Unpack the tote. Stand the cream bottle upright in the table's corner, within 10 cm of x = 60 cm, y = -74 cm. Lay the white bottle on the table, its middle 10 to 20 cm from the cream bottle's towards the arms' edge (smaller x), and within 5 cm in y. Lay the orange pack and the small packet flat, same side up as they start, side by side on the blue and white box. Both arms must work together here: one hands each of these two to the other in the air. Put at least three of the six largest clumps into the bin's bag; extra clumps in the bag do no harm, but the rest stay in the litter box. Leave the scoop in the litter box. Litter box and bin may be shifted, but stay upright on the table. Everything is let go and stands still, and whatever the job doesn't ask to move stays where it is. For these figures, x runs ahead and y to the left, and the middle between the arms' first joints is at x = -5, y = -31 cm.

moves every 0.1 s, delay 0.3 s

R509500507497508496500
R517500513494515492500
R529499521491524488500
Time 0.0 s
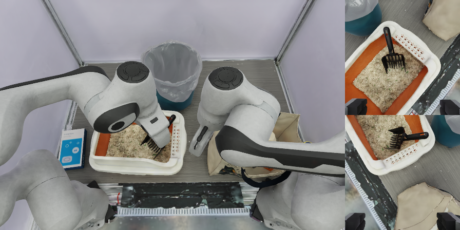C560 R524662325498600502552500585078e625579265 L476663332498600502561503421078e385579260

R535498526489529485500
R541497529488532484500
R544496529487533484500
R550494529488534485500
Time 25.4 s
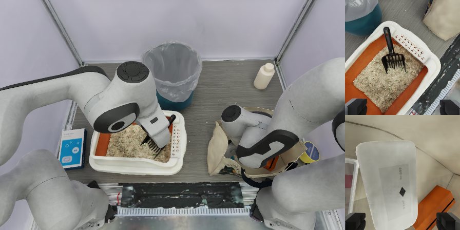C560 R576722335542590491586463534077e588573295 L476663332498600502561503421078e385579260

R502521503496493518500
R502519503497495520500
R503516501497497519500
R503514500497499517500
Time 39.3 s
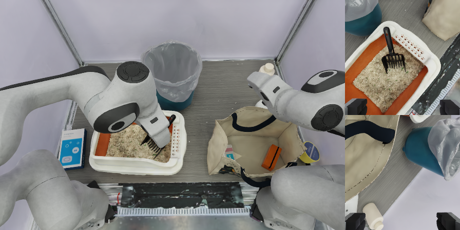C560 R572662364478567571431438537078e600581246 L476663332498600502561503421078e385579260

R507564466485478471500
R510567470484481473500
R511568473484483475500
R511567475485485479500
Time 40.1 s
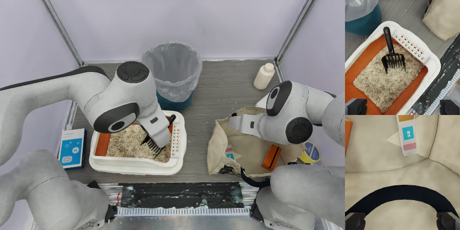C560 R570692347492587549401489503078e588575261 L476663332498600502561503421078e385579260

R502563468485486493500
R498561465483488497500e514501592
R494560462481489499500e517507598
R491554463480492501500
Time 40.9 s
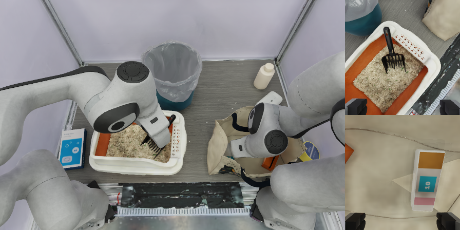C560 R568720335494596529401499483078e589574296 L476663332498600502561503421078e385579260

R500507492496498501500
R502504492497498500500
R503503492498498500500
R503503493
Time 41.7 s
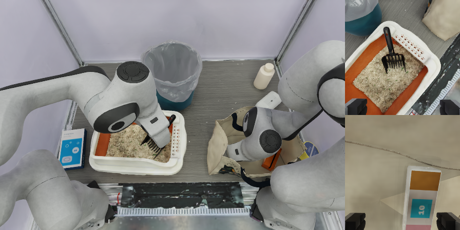C560 R566726330492598519402495480078e590577310 L476663332498600502561503421078e385579260

hold
hold
hold
hold
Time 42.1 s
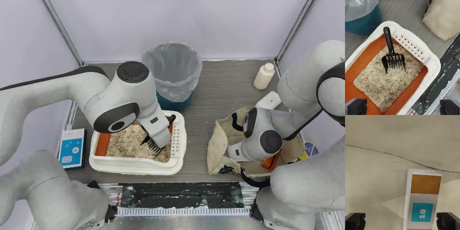C560 R566727330491598518402495481078e590577311 L476663332498600502561503421078e385579260

hold
R496504496497500501500
R493508492493500501500
R490513490492501502500
R487517490491502502500
R486519493492503501500
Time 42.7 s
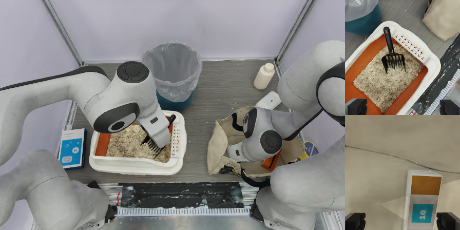C560 R566727329491598517402495481078e590578312 L476663332498600502561503421078e385579260

R486521495493504501500
R488521497495503500500
R491520498496503499500
R494516500497502499500
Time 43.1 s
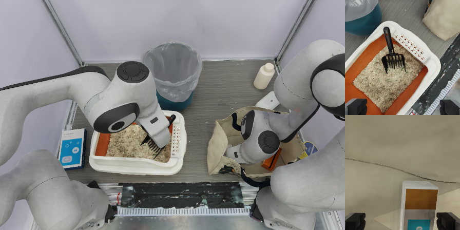C560 R564730325491599511402493483078e590580317 L476663332498600502561503421078e385579260

R495511502
R496507503499501499495
R496504504499500499495
R497503505500500499494
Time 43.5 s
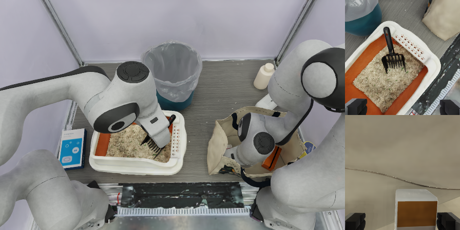C560 R563735324491599508401492485078e589584324 L476663332498600502561503421078e385579260

R497503505500500499494
R498503504500500499495
R499502502500499499494
R500502501500499500494
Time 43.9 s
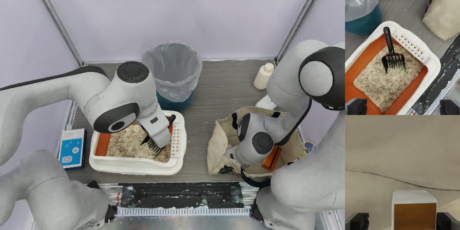C560 R562735324491599508401492486060e589584326 L476663332498600502561503421078e385579260

R500501500500499500494
R500500500500500500494
R500499500500500500494
R500499500500500500494
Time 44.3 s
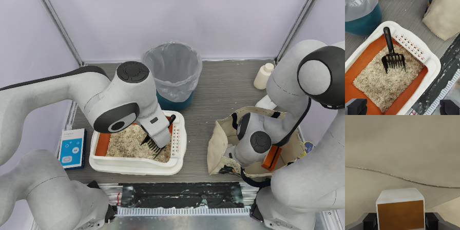C560 R562736325492599507401493486052e589585326 L476663332498600502561503421078e385579260

R500499500500500500494
R500499500500500500494
R500499500500500500494
R500499500500500500494
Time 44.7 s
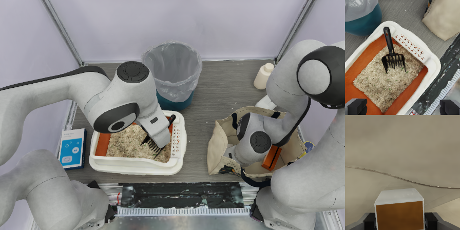C560 R562736325492599507401493485042e589585327 L476663332498600502561503421078e385579260

R500499500500500500495
R500499500500500500494
R500499500500500500495
R500499500500500500495
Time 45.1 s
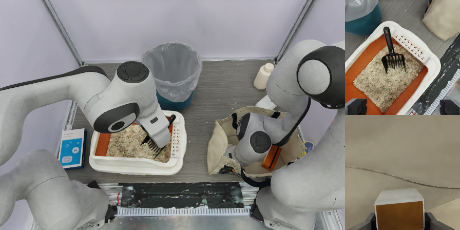C560 R562736325492599507401493485035e589585327 L476663332498600502561503421078e385579260

R500499500500500500507
hold
hold
hold
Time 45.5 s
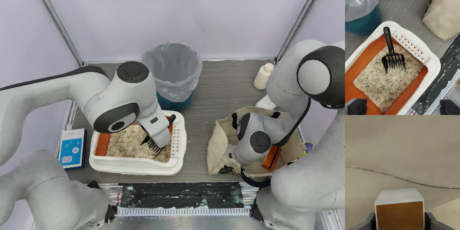C560 R562736325492599507401493485034e589585327 L476663332498600502561503421078e385579260

R504495502
R508491504501499500500
R511483507503496500500
R513476508504494500500
R516466509506488499500
R518458509507483498500
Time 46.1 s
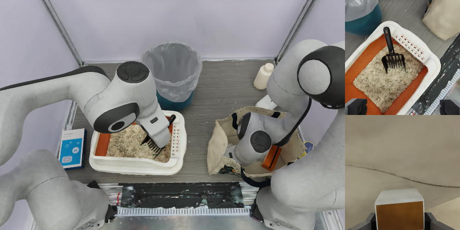C560 R562736325492599507401493485034e589584325 L476663332498600502561503421078e385579260

R519451508506476499500
R516447505505472500500
R513445502505468501500
R513446501505466502500
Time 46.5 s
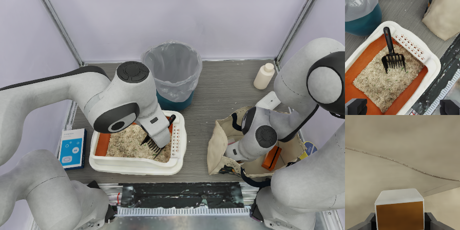C560 R565728329491599509404494474034e590580316 L476663332498600502561503421078e385579260

R512449499507464503500
R511452498509462504500
R510455497512462505500
R508457497514463505500
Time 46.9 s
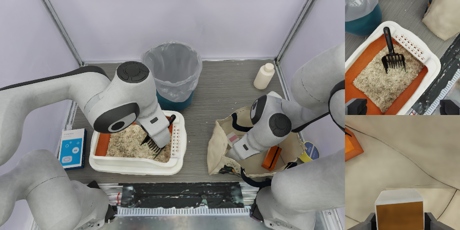C560 R567713331486599509416493446034e592574299 L476663332498600502561503421078e385579260

R507458498517469506500
R507459500519474507500
R504460502520482508500e530510430
R502461504521488508500e529514430
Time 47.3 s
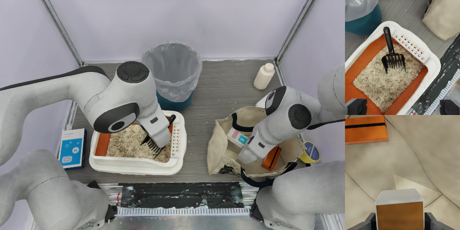C560 R569701333476596512442496419034e599572284 L476663332498600502561503421078e385579260

R494461507519494509500
R488462511517499510500
R475460518514505512500
R466459524511510513500
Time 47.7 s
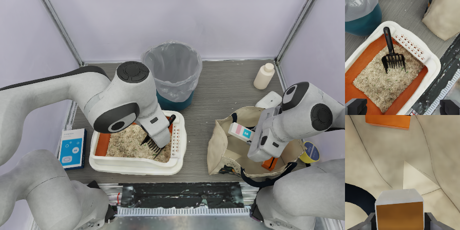C560 R569689336466591524458508410034e607574269 L476663332498600502561503421078e385579260

R459462530507516515500
R456464534505521515500
R455470534502523516500
R455475532500523516500e507497514
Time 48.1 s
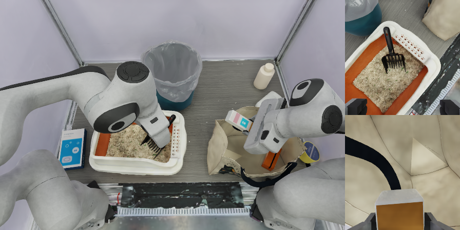C560 R562677342456581538452514414034e612577259 L476663332498600502561503421078e385579260

R456481529498525515500
R457487528497526515500
R456494527495529514500e486491521 L489503509499496503488
R454499526494531513500e475490522 L479506518498492505488
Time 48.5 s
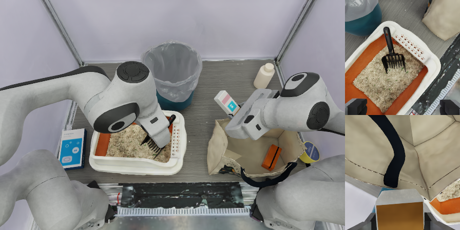C560 R548666353452571552430505429034e614577259 L476663332498600502561503421078e385579260

R453502522494528510500 L462508533496484506500
R453504518494524506500 L450508544496476507505
R462507514494518501500e458494506 L453504546496469505500
R471507513494512496500 L461499545497465503500
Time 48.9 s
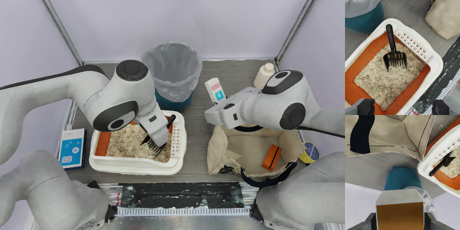C560 R536663359458567561415493448034e612576262 L473664334497600501564503423063e386579259

R480505513494506491500 L477493540499462502500
R484504511493501487500 L489489537500461502500
R484502505491496484500 L502486533500460502500
R483500502490491482500 L511484530500460502500
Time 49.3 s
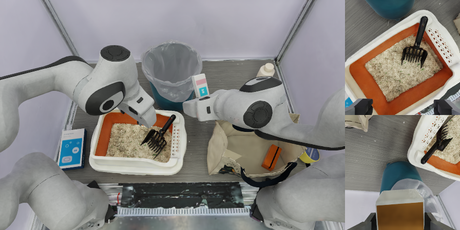C560 R523662363467569564407488465034e604574264 L459666346495600496583502445066e390578259

R483498500488486480500 L521482528500459501500
R483497499486482479500 L529481526501459501500
R485497499484478479500 L536480525501459501500
R486496499483475479500 L540479524501460501500
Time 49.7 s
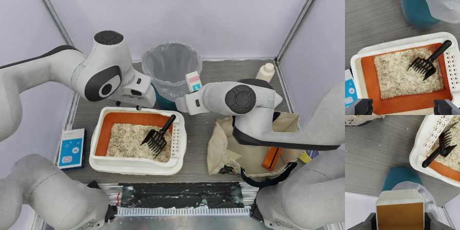C560 R519662364475578557407498463034e609574271 L458662355496600496598503481066e395576261

R487493499482473480500 L545477524501460500500
R488491500481471481500 L548476524501459499500
R489489499483473485500 L553475523501459498500
R489489500485475488500 L556474523501459497500
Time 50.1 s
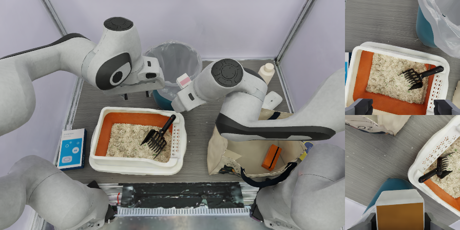C560 R516660363482591538418507443034e613574279 L467656361498600498598503520066e402574266

R492493501491483492500 L556475522501462497500
R494496502496491495500 L554477521500464496500
R497499503499496497500 L546481518500470496500
R498500502 L539484516499475497500
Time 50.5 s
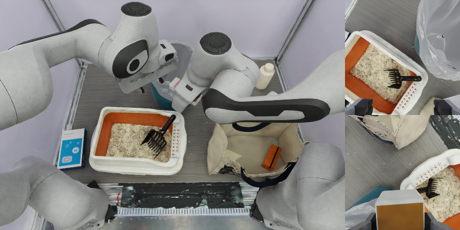C560 R513657361487598517438505422034e612573285 L481648366501600502582498557066e409572272

R499500503 L526490512498483498500
R500499503 L515494508498490499500
R499499503 L508497506498494499500
R499499502 L504498504498497499500
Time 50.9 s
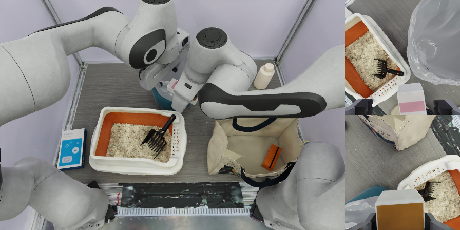C560 R512657361488598514443505418034e611573287 L493643370504600505563494577066e414572277

L503498503498497499500
L504498502
L504499502
L503500501
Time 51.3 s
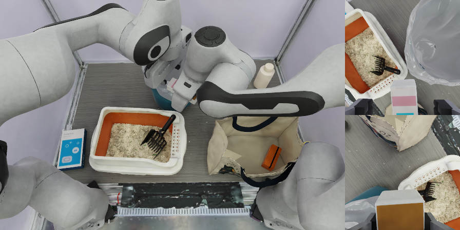C560 R512657362489598514443505418034e610573287 L495642371504600504559494580066e415572279

hold
hold
hold
hold
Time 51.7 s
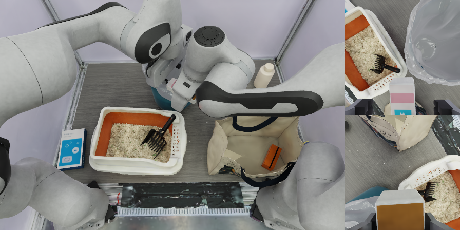C560 R512657362489598514443505418034e610573287 L496642372505600503558495582066e416572280

hold
L499509500499499498500
L499519501497498495500
L500529500496497494500
L501536500497498494500
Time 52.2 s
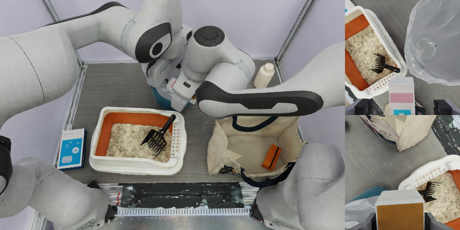C560 R512657362489598514443505418034e610573287 L496642372505600503557495582066e416572281

L501536500499499495500
L502533499500500496500
L502527498501501497500
L502522497502502497500
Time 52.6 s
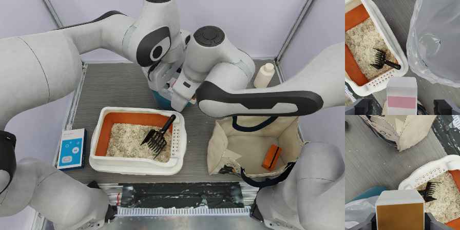C560 R512657362489598514443505418034e610573287 L497648371509600498554497584066e417572282

L502515497502502498500
L502509497502503498500
L501505498502503498495
L501504499503503498495
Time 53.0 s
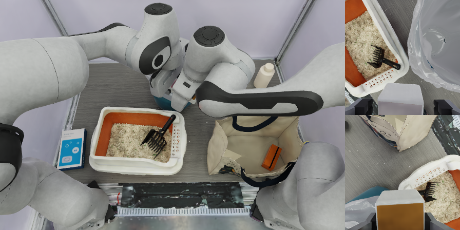C560 R512657362489598514443505418034e610573287 L498656371510599497552497585066e418572284

L501504499503503498494
L500504498503503498494
L499503498502503499494
L498502498501502499494
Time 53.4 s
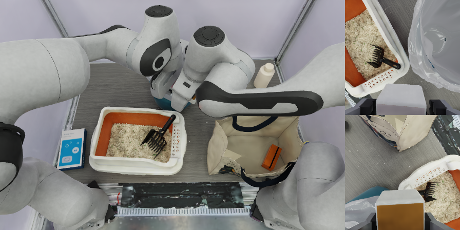C560 R512657362489598514443505418034e610573287 L498657371511599497552497585059e418572284

L498499499501501499494
L497498500501500499494
L497498500500500500494
L497498500500500500495
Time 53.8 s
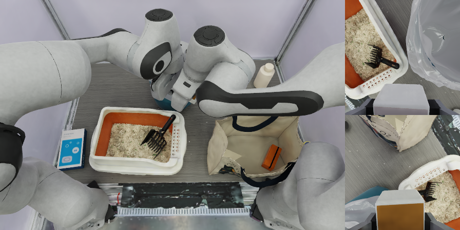C560 R512657362489598514443505418034e610573287 L499658371512599498554495584043e418572284

L498498500500500500494
L498498500500500500495
L498499501500500500495
R501501500 L498499501500500500507
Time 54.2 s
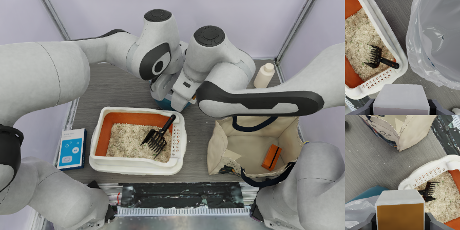C560 R512656362489598514443505418034e610573287 L499658371512599498554494584040e418572284

R501502501
R502502501
R501502501
R501502501
